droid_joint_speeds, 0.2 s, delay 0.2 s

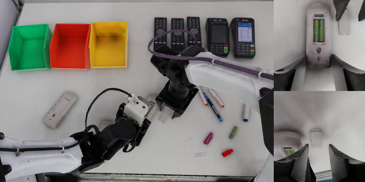R joints 39 110 74 -55 1 74, 241 -70 29, 1 -1 -100, -57 -82 1, 40. L joints -63 89 24 27 -23 -16, 203 31 21, 68 -47 -56, -58 -82 -1, 49. Camera 1 3 703, 42 4 -91, 2 -100 -4

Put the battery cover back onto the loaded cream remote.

[0.02, 0.00, 0.02, -0.01, 0.02, 0.02, 0.54, 0.00, 0.00, 0.00, 0.00, 0.00, 0.00, 0.66]
